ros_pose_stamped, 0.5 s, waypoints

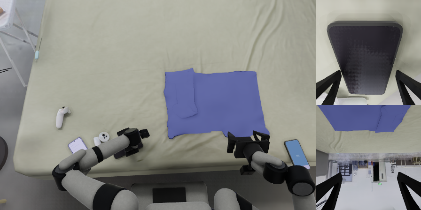R 278 -254 383, 79 0 -62, 0 100 0, 89. L 350 212 24, -5 16 -99, -93 -38 -2, 88. Camera 46 46 1167, 42 0 -91, -4 -100 -2
right_pose: {position: {x: 0.2779, y: -0.2543, z: 0.3834}, orientation: {x: 0.001, y: 0.899, z: 0.000, w: 0.439}}
right_gripper: {position: 0.0894}
left_pose: {position: {x: 0.3502, y: 0.2118, z: 0.0237}, orientation: {x: -0.827, y: 0.556, z: 0.063, w: 0.053}}
left_gripper: {position: 0.0884}

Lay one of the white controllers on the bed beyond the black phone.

left_pose: {position: {x: 0.3559, y: 0.2083, z: 0.0474}, orientation: {x: -0.824, y: 0.560, z: 0.057, w: 0.054}}
left_gripper: {position: 0.0900}
